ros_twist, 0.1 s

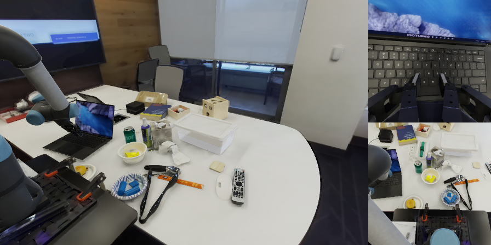R 458 480 66, 36 -15 -92, 13 -97 21, 32. Camera -52 -639 641, 75 48 -45, 52 -85 -4

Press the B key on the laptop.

twist: {linear: {x: -0.003, y: 0.001, z: -0.019}, angular: {x: 0.00, y: 0.00, z: 0.00}}
gripper: {position: 0.000}
